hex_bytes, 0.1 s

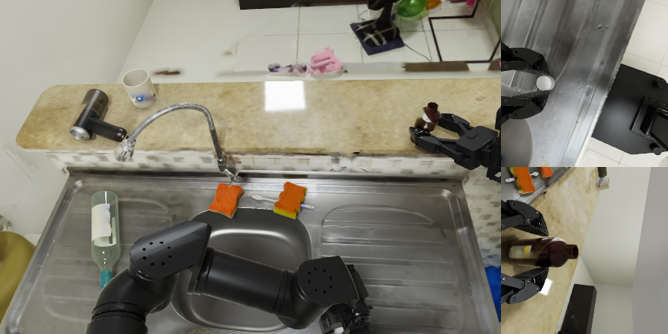R 329 705 627, -54 26 80, 83 0 56, 54. L 99 947 235, 0 100 0, -97 0 -25, 26. Camera 1067, -9 80 60, 99 11 0

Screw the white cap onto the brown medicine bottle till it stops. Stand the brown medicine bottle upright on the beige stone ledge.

7FC7F6811800800800DAB8107FC800800800800FFF
